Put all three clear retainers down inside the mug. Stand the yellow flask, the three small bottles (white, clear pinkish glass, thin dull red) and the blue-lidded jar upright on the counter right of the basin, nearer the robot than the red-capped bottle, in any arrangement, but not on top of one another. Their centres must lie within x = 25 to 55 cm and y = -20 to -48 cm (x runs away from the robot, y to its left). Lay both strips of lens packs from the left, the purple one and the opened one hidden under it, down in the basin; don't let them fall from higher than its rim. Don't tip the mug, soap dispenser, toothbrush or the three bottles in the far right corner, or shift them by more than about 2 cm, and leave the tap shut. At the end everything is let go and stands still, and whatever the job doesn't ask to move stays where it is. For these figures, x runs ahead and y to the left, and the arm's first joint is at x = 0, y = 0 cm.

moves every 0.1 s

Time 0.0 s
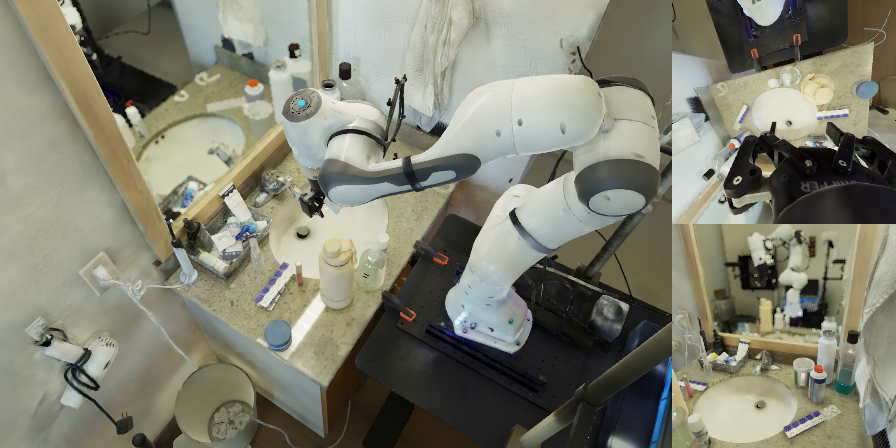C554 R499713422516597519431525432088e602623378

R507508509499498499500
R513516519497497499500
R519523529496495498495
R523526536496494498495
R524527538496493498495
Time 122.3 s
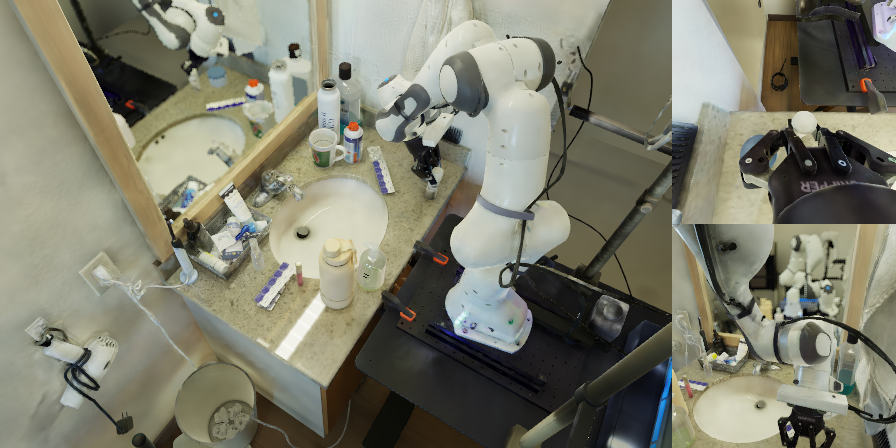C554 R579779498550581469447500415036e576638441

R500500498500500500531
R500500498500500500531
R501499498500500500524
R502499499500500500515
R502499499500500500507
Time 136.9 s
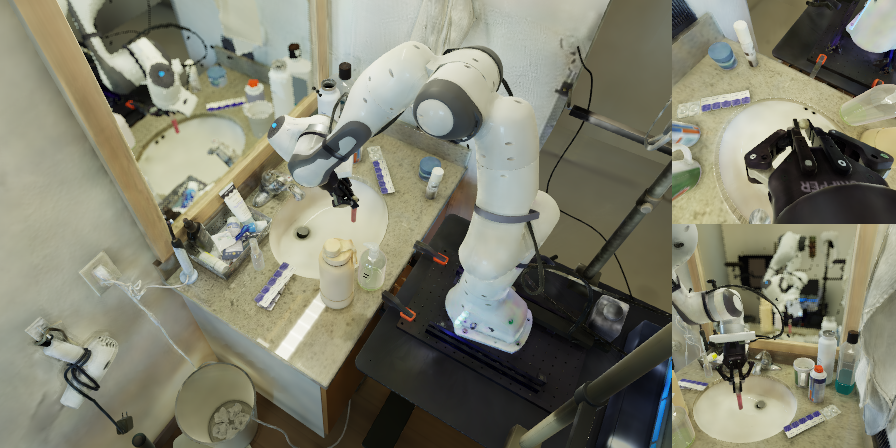C554 R516770468559581496494500400018e556636426

R521494529
R523494531
R526493536
R520494528
R521494530
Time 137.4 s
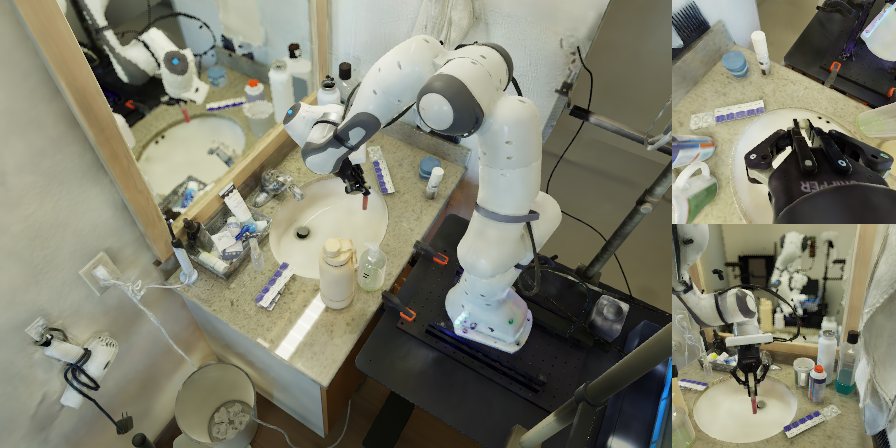C554 R525769479559581496494500400018e559636428

R522494532
R526494537
R519495529
R520495530
R520495533
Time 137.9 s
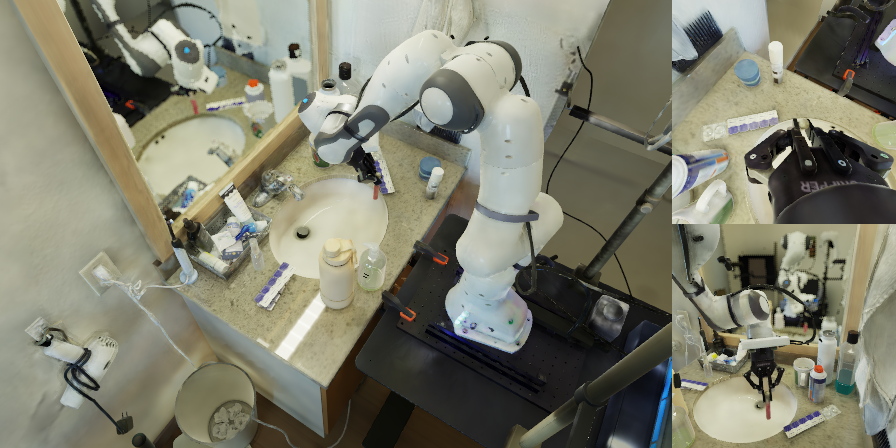C554 R534769489558581497495500400018e562636430

R523495539
R517495532
R517496534
R518497537
R521498542
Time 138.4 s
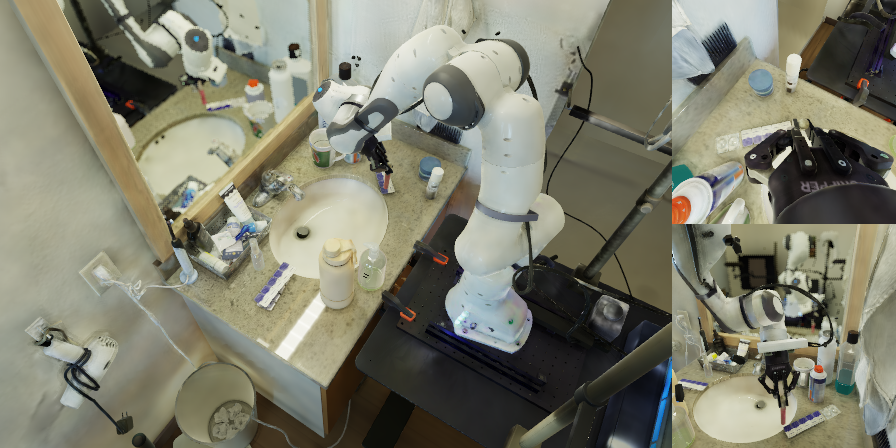C554 R543768500558581497495500400018e564636433

R515500535
R516502537
R517504539
R520505544
R515505537
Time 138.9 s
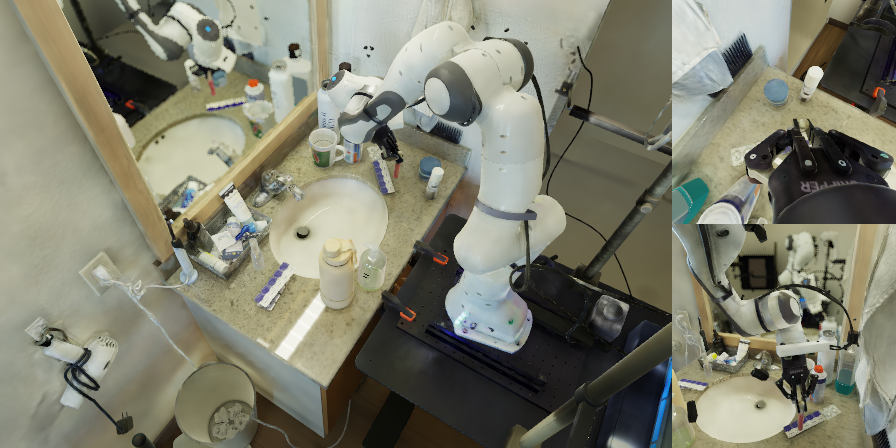C554 R552768511558581497495500400018e566638436

R514508535
R511511532
R510512530
R509512528
R505513522
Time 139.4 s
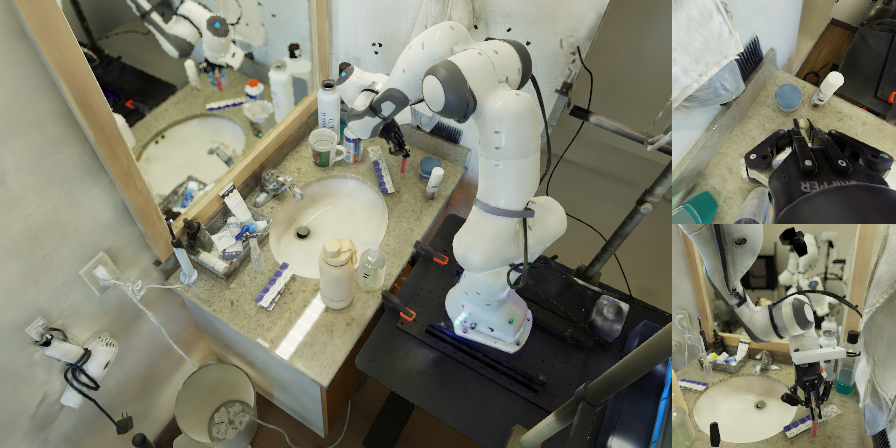C554 R557771518558581497495500400018e567641441

R501513517
R498513514
R496512512
R497510512
R497510511
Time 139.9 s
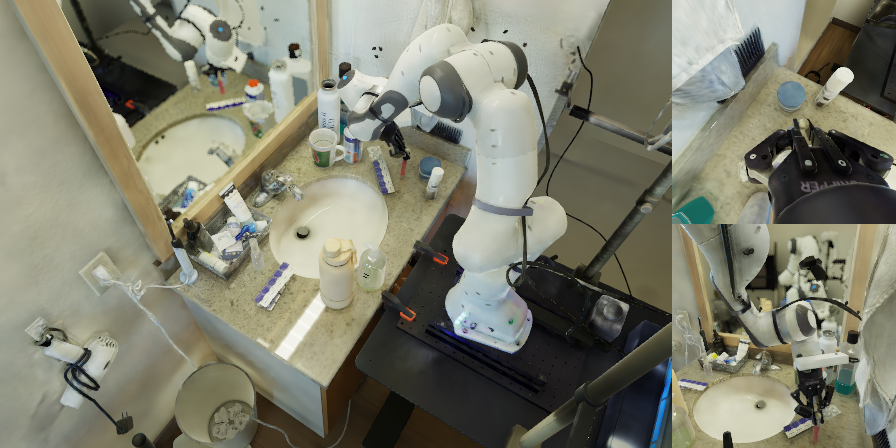C554 R558775519558581497496499400018e566643443

R497510511
R498509511
R498507511
R498505511
R497503511
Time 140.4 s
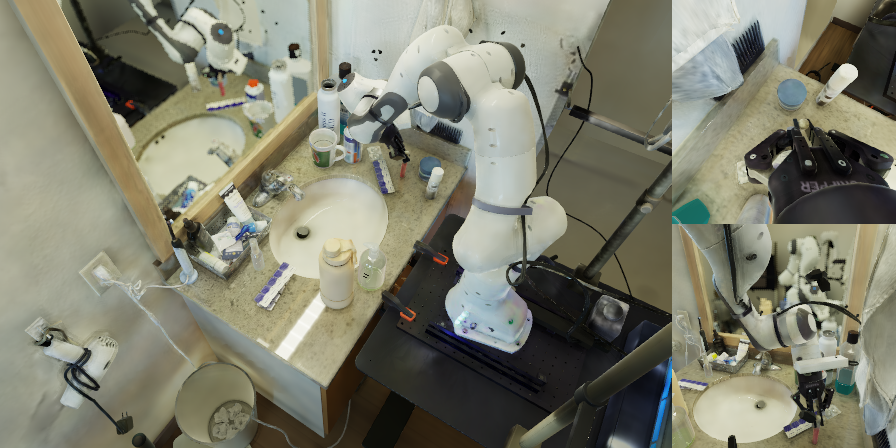C554 R558777520558581497496499400018e566644444

R497502511
R498502509
R499501506
R499501502
hold
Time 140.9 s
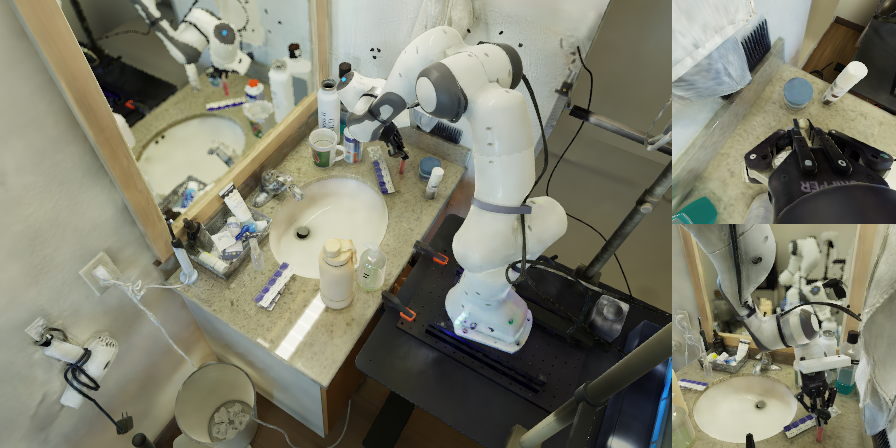C554 R557778523558581498497500400018e565646446

R499499497
R500499497
R500499497
R501499497
R501499498
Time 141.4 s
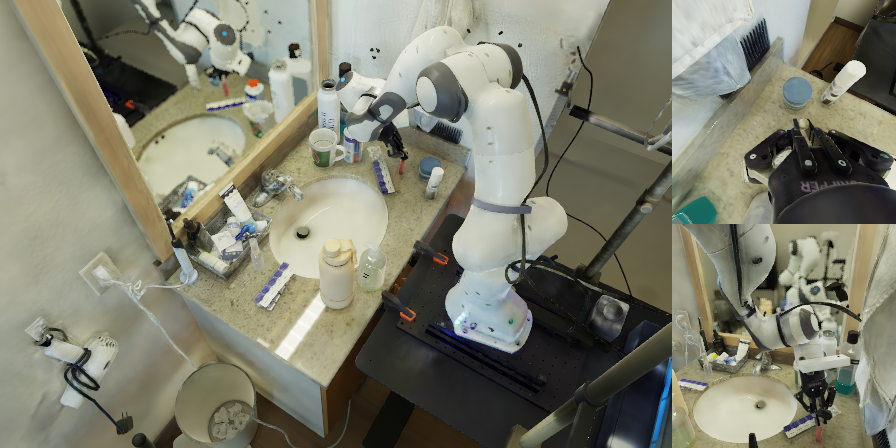C554 R557778523558581498496500400018e565646446

hold
hold
hold
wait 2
R500500500500500500540
R500500500500500500540
